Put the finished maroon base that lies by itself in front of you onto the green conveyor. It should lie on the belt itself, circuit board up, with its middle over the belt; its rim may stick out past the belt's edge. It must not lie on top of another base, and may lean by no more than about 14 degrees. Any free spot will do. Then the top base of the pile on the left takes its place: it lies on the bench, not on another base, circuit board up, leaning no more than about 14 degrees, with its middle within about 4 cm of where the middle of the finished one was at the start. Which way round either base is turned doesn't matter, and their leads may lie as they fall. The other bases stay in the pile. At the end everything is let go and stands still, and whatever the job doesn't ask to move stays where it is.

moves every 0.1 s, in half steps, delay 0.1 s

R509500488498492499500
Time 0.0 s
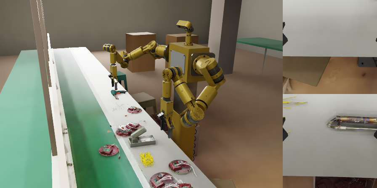C521 R439696793501600499464501593091e460644838 L537695578502600499466502594092e573648553

R519498471496484501500 L497500503
R536498449492466504500
R548500432488448504500e497488503
R549500430486440503500e495482513
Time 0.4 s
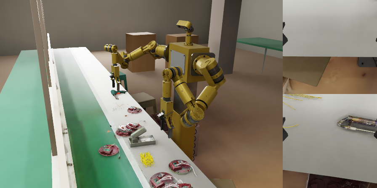C521 R445696785501600495447504584091e461645837 L537695578502600499466502594092e573648553

R541498445488440504500
R539500444486440503500
R541502445486440503500
R540504449486442503500e499494502
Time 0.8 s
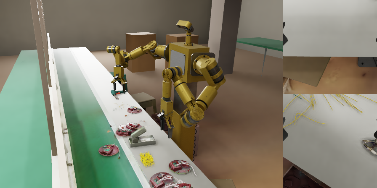C521 R453696773502599486415509551091e460643838 L537695578502600499466502594092e573648553

R541504447487438502500e498494499
R535504455489440502500
R538504448486440503500
R540508449486440503500
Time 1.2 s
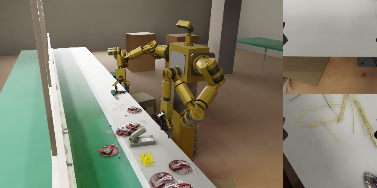C521 R461698763509597479401510506091e460644837 L537695578502600499466502594092e573648553

R541508447486442503500
R544512444487442502500
R546516442487440502500
R548522439487442502500
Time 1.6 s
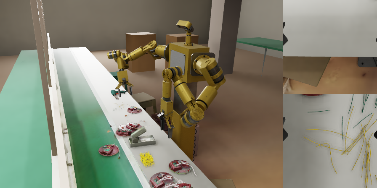C521 R470701753517595475409506460091e461647831 L537695578502600499466502594092e573648553

R551528436487444502500
R542524449491462501500
R527518465494480500500
R516508480496490499500
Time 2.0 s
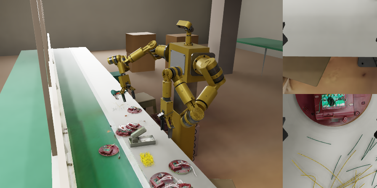C521 R477706742524594475427501431091e463650823 L537695578502600499466502594092e573648553

R507502492
R503498497
R503496497
R501496496
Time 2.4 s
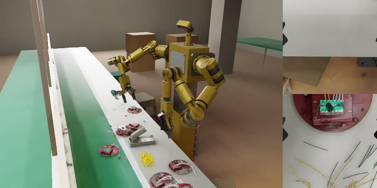C521 R478707741525593475429501430091e464651822 L537695578502600499466502594092e573648553

R502496494
R503498497
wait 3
R505510491
R511522483
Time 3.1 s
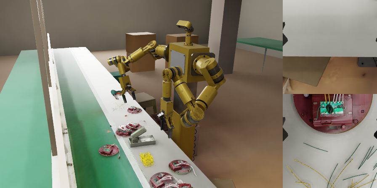C521 R479707740525593475429500430091e464651822 L537695578502600499466502594092e573648553

R518538481500498500500
R522550480
R519540488
R513528494
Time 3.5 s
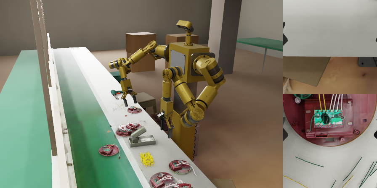C521 R482715736525593475429500429091e466655820 L537695578502600499466502594092e573648553

R507516498502498501460
R504508499502498501460
R501500498500500500460
R500500500500500500460
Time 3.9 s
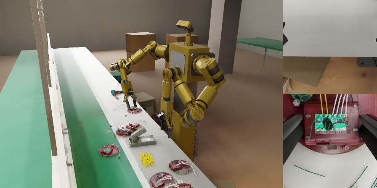C521 R483718735525594476430500429060e468656819 L537695578502600499466502594092e573648553

R500498500500500500460
R502496501500500500460
R498498499500500500460
hold
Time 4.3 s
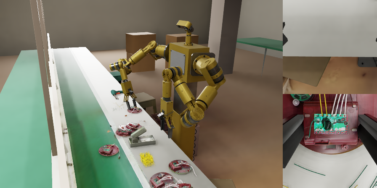C521 R483718736525594476430500429057e467656819 L537695578502600499466502594092e573648553

hold
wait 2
R498484499 L493498514
R496468499 L485496531
R464444489498514499490 L463494565e453474517
